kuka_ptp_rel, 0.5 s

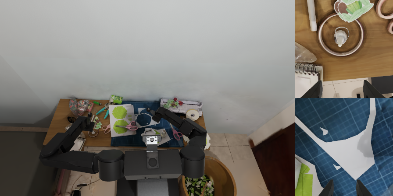R joints -44 23 61 -82 -46 11 77, 459 -73 89, 14 16 -98, 86 -51 4, 26. L joints 41 -70 -64 88 77 6 -68, 363 463 116, 1 0 -100, -17 -99 0, 45. Camera -197 48 1354, 57 -4 -82, -4 -100 2

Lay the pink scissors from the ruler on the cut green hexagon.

R: PTP_REL {A1 3.17, A2 9.96, A3 0.98, A4 -9.36, A5 -3.35, A6 -11.04, A7 -0.68}
R: GRIP(27.0)
L: GRIP(46.3)
